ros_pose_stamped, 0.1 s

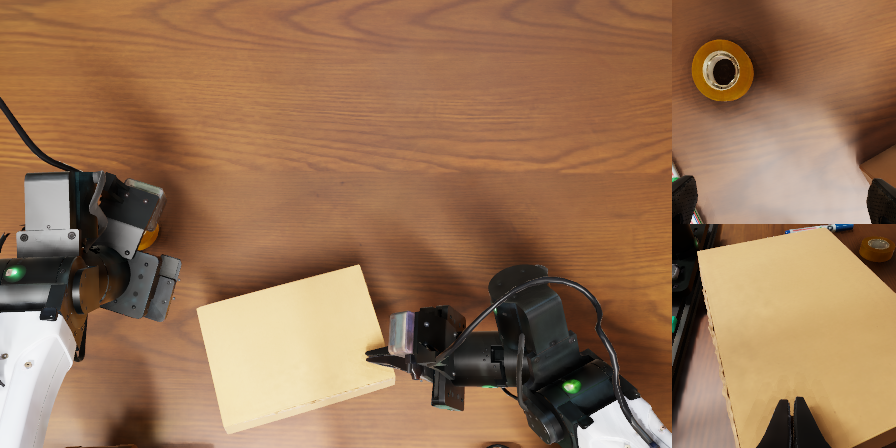R 145 -31 116, 7 88 -46, 100 -7 1, 0. L 246 239 124, 36 -11 -93, -32 -95 -1, 78. Camera 24 36 908, 33 -3 -94, 0 -100 3
right_pose: {position: {x: 0.1455, y: -0.0314, z: 0.1157}, orientation: {x: -0.625, y: -0.584, z: -0.383, w: 0.348}}
right_gripper: {position: 0.0000}
left_pose: {position: {x: 0.2460, y: 0.2386, z: 0.1241}, orientation: {x: 0.969, y: -0.161, z: 0.188, w: 0.028}}
left_gripper: {position: 0.0776}

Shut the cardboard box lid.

right_pose: {position: {x: 0.1407, y: -0.0333, z: 0.1067}, orientation: {x: -0.629, y: -0.587, z: -0.371, w: 0.350}}
left_pose: {position: {x: 0.2914, y: 0.2674, z: 0.0882}, orientation: {x: 0.980, y: -0.078, z: 0.180, w: 0.014}}
left_gripper: {position: 0.0887}
